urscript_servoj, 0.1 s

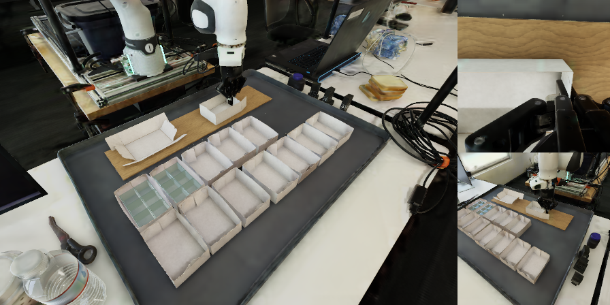R joints 30 16 -11 -152 12 169 6, 398 117 11, 0 0 -100, -3 100 0, 2. Camera 919 -362 469, -52 47 -72, 66 75 1
servoj([0.5270, 0.2842, -0.2003, -2.6510, 0.2142, 2.9567, 0.1057])
rq_move(250)

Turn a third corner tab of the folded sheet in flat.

servoj([0.5289, 0.2775, -0.2032, -2.6588, 0.2127, 2.9577, 0.1056])
rq_move(180)
